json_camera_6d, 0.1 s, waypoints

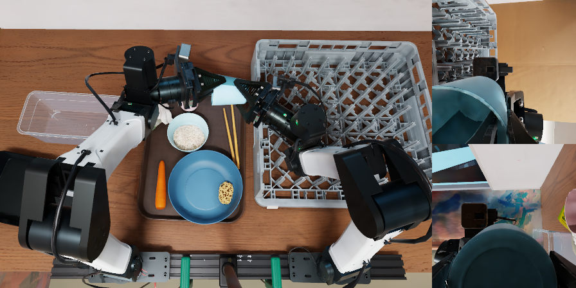R 52 -128 674, -82 -56 12, -9 33 94, 65. L 8 -146 641, 95 -21 23, 16 -31 -94, 7. Camera 792, 0 -33 -94
{"right": {"position": [0.052, -0.128, 0.674], "rotation": [0.563, -0.762, 0.320, -0.089, 0.329, 0.940], "gripper": 0.065}, "left": {"position": [0.008, -0.146, 0.641], "rotation": [-0.269, -0.926, 0.264, 0.162, -0.314, -0.935], "gripper": 0.007}}

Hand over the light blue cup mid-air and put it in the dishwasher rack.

{"right": {"position": [0.057, -0.130, 0.676], "rotation": [0.590, -0.742, 0.320, -0.093, 0.331, 0.939], "gripper": 0.046}, "left": {"position": [0.008, -0.146, 0.641], "rotation": [-0.275, -0.921, 0.276, 0.169, -0.329, -0.929], "gripper": 0.000}}
